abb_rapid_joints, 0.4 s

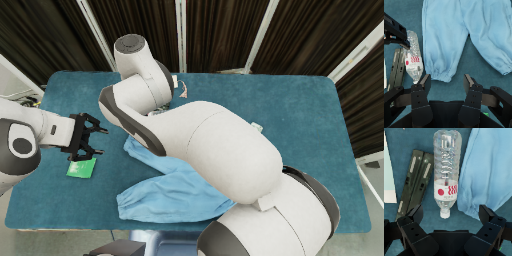R joints 20 40 21 -83 -10 123 71, 579 194 161, -2 10 -99, -96 -27 -1, 85. L joints -2 -22 16 -152 -26 132 80, 414 279 238, 16 -40 -90, -98 2 -19, 51. Camera 252 -17 865, 36 3 -93, 12 -99 1
T_ROB_R: MoveAbsJ [19.9,39.8,21.1,-83.1,-9.9,123.2,70.6], vmax, fine, tool0;
T_ROB_R: g_MoveTo 84.8;
T_ROB_L: MoveAbsJ [-1.7,-22.0,16.5,-152.0,-26.2,131.9,79.7], vmax, fine, tool0;
T_ROB_L: g_MoveTo 50.9;

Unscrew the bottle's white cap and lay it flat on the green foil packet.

T_ROB_R: MoveAbsJ [24.5,44.4,17.4,-74.8,-13.6,117.0,75.7], vmax, fine, tool0;
T_ROB_R: g_MoveTo 85.0;
T_ROB_L: g_MoveTo 50.6;
